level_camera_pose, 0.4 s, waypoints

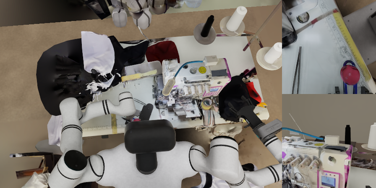R 421 988 288, -41 29 86, 90 -2 43, 64. L -65 1182 255, 0 100 1, -36 1 -93, 47. Camera 1200, -1 95 32, 100 1 0
R605747322459529586590498543064 L484795314500600501464501407047

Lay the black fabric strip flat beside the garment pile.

L484797314500600501464501407048
